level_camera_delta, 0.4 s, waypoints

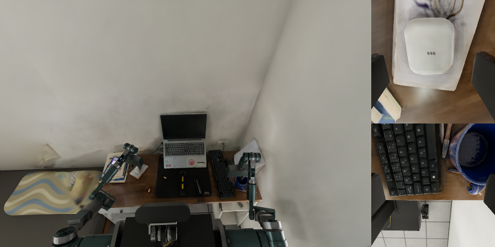R 333 1111 541, -1 100 0, 100 1 3, 80. L -422 1193 684, 0 100 0, 95 0 -31, 62. Camera 1266, -1 71 70, 100 2 0

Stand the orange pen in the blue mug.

R500500500500500500500 L455456431500499500499
